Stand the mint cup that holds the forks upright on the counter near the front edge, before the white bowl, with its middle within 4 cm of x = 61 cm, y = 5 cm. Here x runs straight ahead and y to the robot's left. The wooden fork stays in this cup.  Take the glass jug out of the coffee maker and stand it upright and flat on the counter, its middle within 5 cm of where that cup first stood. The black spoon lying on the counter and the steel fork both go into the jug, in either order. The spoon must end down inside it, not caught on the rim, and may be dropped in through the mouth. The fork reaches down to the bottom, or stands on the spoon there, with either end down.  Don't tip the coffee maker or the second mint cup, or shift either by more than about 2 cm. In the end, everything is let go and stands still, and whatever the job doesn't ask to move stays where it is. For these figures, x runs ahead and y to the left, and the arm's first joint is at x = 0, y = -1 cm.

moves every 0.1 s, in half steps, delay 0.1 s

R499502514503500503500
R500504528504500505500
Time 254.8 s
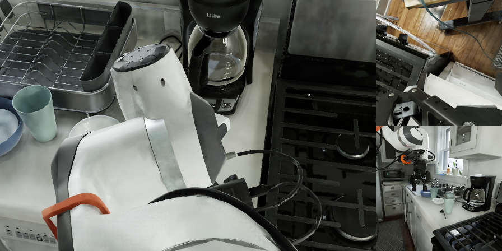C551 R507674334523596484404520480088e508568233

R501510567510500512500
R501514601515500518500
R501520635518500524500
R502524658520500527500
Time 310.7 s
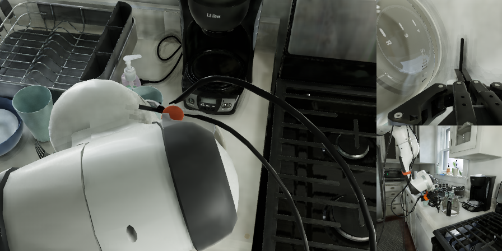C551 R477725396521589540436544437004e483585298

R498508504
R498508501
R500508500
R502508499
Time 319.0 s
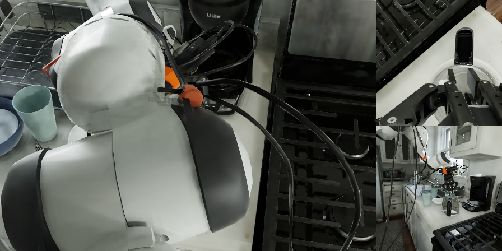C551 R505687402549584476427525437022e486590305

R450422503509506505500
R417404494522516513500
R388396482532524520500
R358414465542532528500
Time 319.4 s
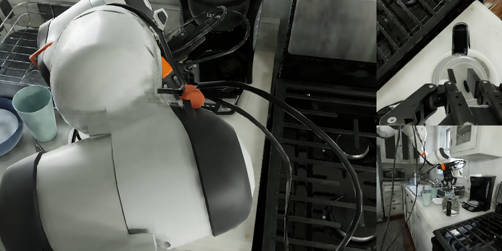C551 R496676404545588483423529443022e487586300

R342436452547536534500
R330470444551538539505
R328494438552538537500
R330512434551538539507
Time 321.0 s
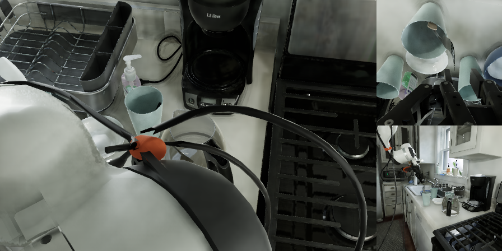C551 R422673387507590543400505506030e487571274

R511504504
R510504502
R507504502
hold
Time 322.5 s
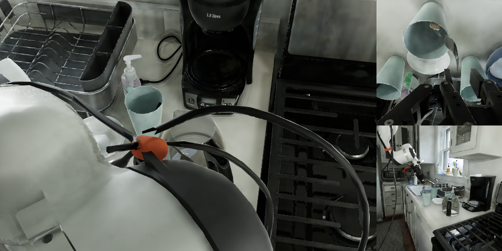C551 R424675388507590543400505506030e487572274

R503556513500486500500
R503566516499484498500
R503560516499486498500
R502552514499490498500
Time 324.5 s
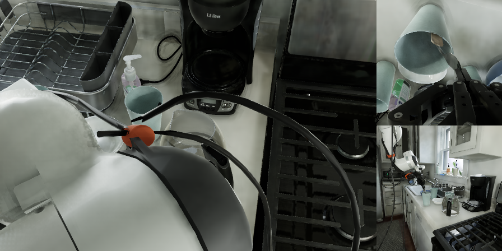C551 R424687390503590544400504498004e484574279

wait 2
R500488497
R500474497
R500438497
R503402497
R506362495
R509336489
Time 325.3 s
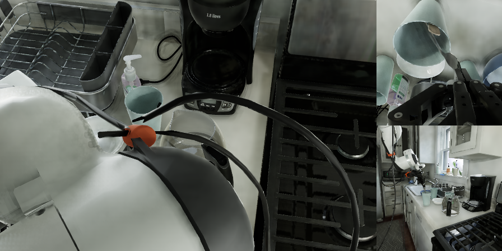C551 R423679392503589545400504498004e486573277

R511334483
R512344480
R512382477
R510416478
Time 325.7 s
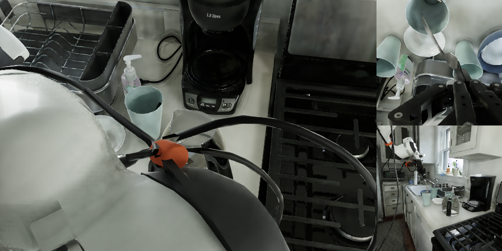C551 R423656392503589546400505498004e490570271

R509454482494500500497
R507478484494500500497
R507488484494500500497
R507492484494500500497
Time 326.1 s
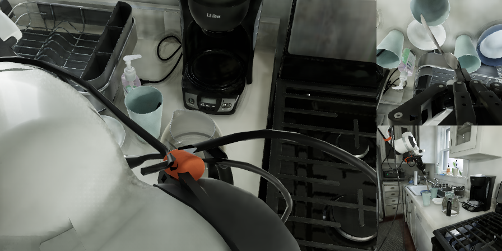C551 R423652392504589546400505498004e492569269

R506490485
R506490485
R505488488
R504490489
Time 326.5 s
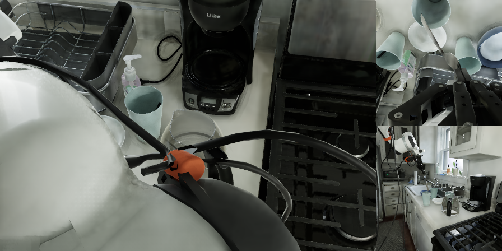C551 R424651391504590544400505498004e492569268

R504492492
R500496494
hold
R500504497
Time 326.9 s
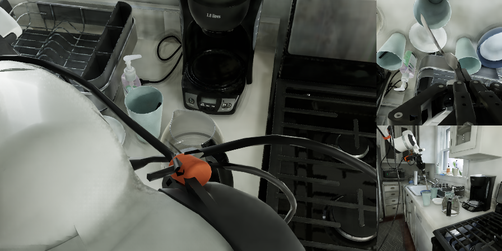C551 R424650390504590544400505498004e493569268

R499506498
R500504500
R500504500
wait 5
R514498507
R527494511
R566484523
R599476532500500503497
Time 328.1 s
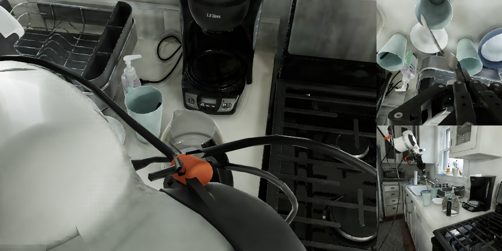C551 R427650391504590543400506498004e494569267

R634468542
R654462546
R659470547
R658478545
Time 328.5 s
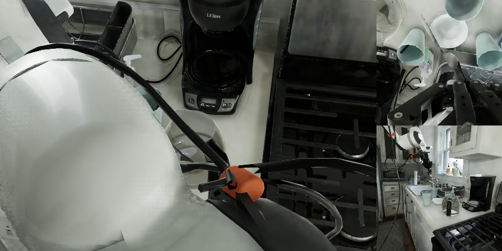C551 R448646398504590542400505499004e498568265

R655494545
R654506546
R637526542
R622542536504500502497
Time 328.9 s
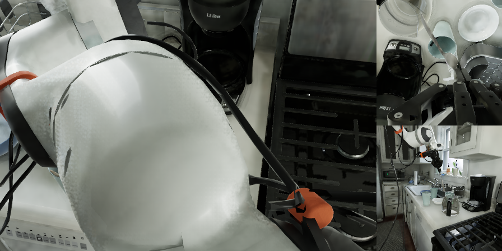C551 R473646405504591542400504499004e502568265

R589568525
R564590517
R542610509
R532620507
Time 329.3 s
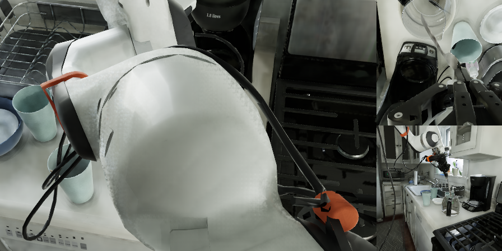C551 R485657407503590543400504500004e503568267

R528620505
R528616505
R524600506
R519586507
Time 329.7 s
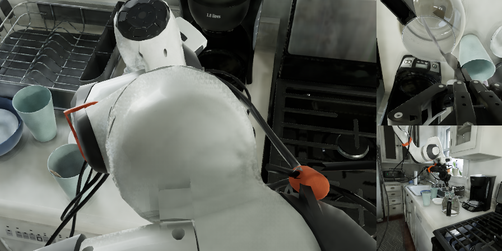C551 R489675406503590542400504500004e501569273

R513566510
R509552511
R506536510
R505524512
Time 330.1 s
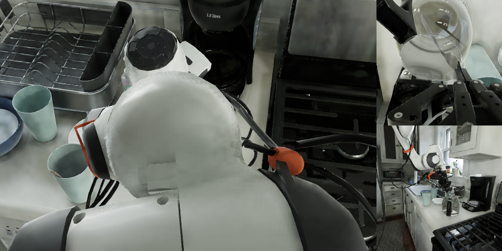C551 R490685405503590542400504500004e499571277

R505512512
R505506512
R503502510503498500521
R505500509503498500521
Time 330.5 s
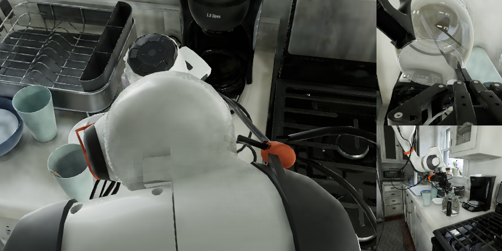C551 R490686406503590542400504500005e499571279

R505500509503498500520
R503500510503498500509
R504502507
R500502506
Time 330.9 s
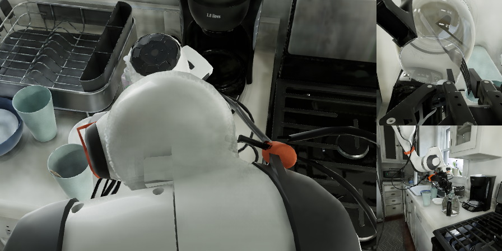C551 R491686406503590543400504499024e499572279

R498502504
R497502503
hold
hold
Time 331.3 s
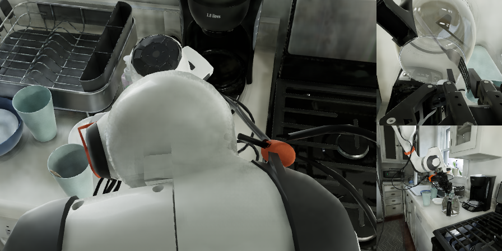C551 R491686407503590544400504499024e499572279

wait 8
R499492496
R498484491
R499460477
R498440463
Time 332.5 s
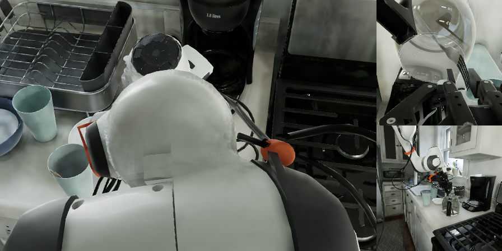C551 R490685407502590544400503499024e499571278

R497412437499500498513
R495392416499500498513
R495390400497502500526
R494396390498504501516
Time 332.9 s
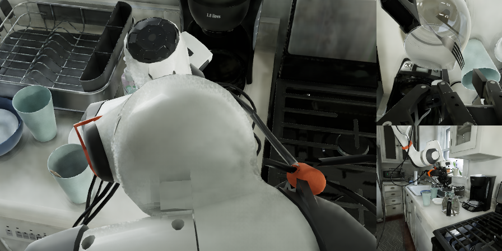C551 R490672403502590544400504497037e503569269

R499422402498504501515
R500446416500504500506
R504474439
R507492458
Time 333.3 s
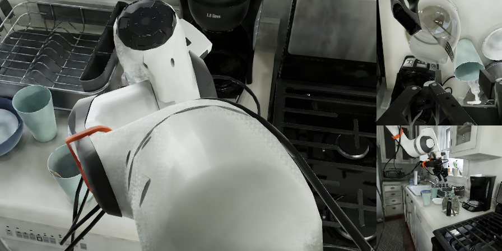C551 R488661393501589545400502497053e508567256

R508502470497506497500
R509506477497506497500
R509504479497506497500
R507504481497504497500
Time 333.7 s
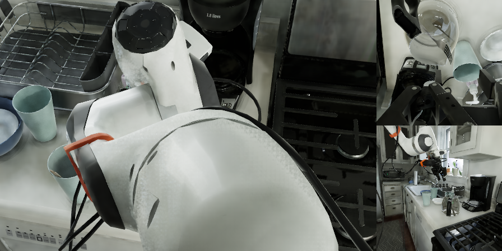C551 R488661391501590544400502497053e510567253

R507502484
R504498486
R502498490
R502498496
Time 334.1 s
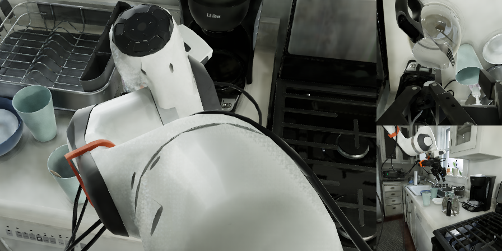C551 R489661389503590543400504498053e510567252

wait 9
R498502504
R498502504
R497500503
R497500503
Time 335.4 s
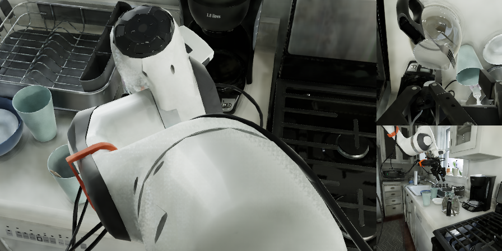C551 R490662389503590543400503499053e510567251

R498498504
R498498504
R500498503
R500498503
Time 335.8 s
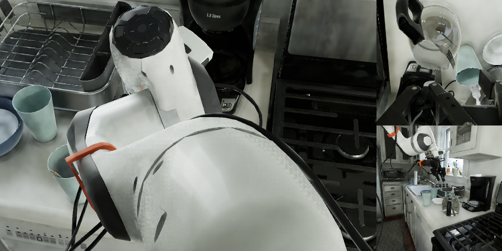C551 R489662389502590543400503498053e510567251

hold
hold
hold
hold
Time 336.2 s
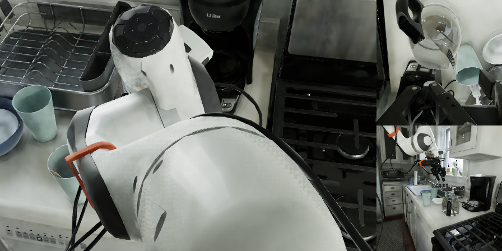C551 R489661389502590543400503499053e510567252

hold
hold
hold
hold
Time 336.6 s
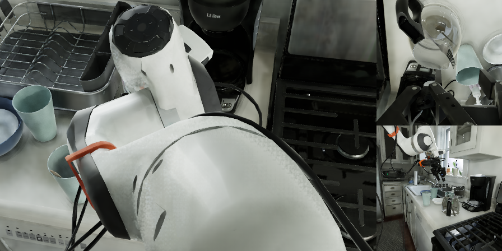C551 R489661389503590543400504499053e510567252

done
